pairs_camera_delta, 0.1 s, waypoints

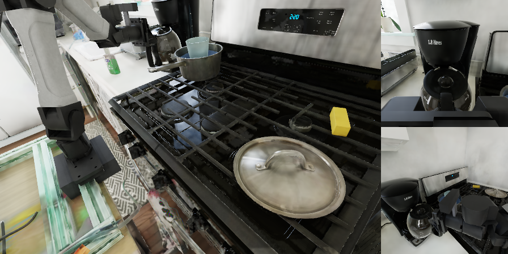R -168 -377 815, 54 -48 69, 84 27 -47, 26. Camera 352, -12 -78 -62

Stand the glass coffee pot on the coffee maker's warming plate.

position x=+1 y=-15 z=+0 rotation rx=+0.6 ry=+0.3 rz=-1.1 grip=-26
